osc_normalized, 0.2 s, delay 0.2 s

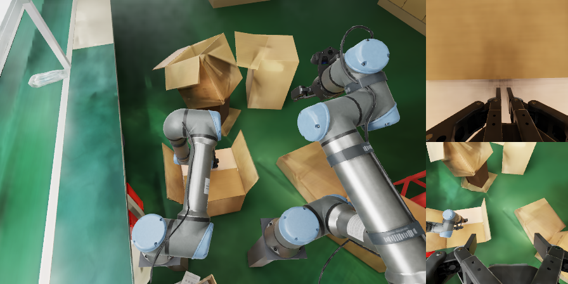R 375 -312 1162, 47 -1 -88, 0 -100 1, 88. L 534 39 370, -2 0 -100, -12 99 0, 11. Camera -176 49 1725, 56 -3 -83, -5 -100 0

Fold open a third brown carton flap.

[0.000, 0.000, 0.000, 0.000, 0.000, 0.000, -1.00, -0.019, -0.007, -0.059, 0.000, 0.000, 0.000, 0.76]
